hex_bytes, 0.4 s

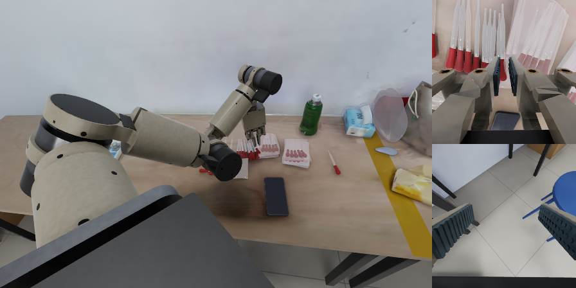R 610 720 -118, 53 74 41, 60 1 -80, 76. L 73 628 581, 9 100 2, 98 -9 19, 11. Base. Head 52 52. Camera 684, -11 72 68, 99 15 0

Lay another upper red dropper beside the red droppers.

8008008008008008000008A57EA8997FB7FF7F5D6F800800800800800
